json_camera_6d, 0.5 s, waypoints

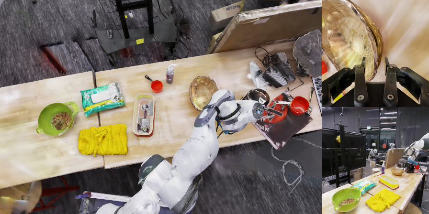R 294 7 1182, -29 -3 96, 61 77 21, 36. Camera 1216, 0 -29 -96
{"arm": {"position": [0.294, 0.007, 1.182], "rotation": [0.738, -0.642, 0.207, 0.608, 0.766, 0.206], "gripper": 0.036}}

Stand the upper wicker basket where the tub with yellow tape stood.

{"arm": {"position": [0.299, 0.004, 1.188], "rotation": [0.739, -0.644, 0.199, 0.610, 0.765, 0.209], "gripper": 0.000}}
